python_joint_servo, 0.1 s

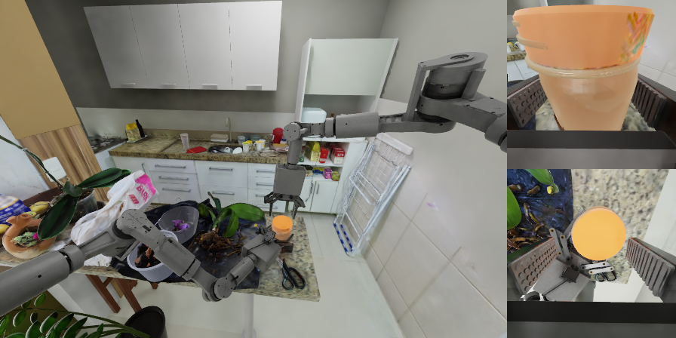R joints 13 75 -4 -65 -63 -76 -115, 544 -114 138, -7 9 -99, -7 -99 -8, 77. L joints 14 96 22 -80 21 67 -129, 550 -126 47, 77 -61 -21, -62 -78 0, 77. Torso joints 316. Base. Camera 51 -2 594, 88 -1 -47, -1 -100 1
right.servo_j([0.235, 1.303, -0.068, -1.135, -1.106, -1.320, -2.003])
right.gripper.move(0.077)
left.servo_j([0.239, 1.679, 0.380, -1.396, 0.365, 1.162, -2.246])
left.gripper.move(0.077)
torso.move(0.316)
base.move(0.000, 0.000, 0.000)

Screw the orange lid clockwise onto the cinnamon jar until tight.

right.servo_j([0.261, 1.348, -0.105, -1.136, -1.163, -1.333, -1.994])
right.gripper.move(0.080)
left.servo_j([0.240, 1.673, 0.381, -1.394, 0.364, 1.165, -2.246])
left.gripper.move(0.067)
base.move(0.000, 0.000, 0.001)
